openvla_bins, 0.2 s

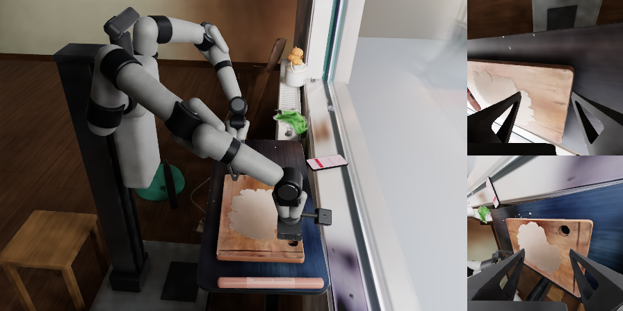R 169 193 1122, 18 35 92, -11 93 -34, 79. L 8 69 1428, -3 97 25, 7 -25 97, 89. Camera 914, 0 -83 -56

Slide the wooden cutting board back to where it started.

128 128 128 128 128 128 227 126 97 113 127 128 129 251
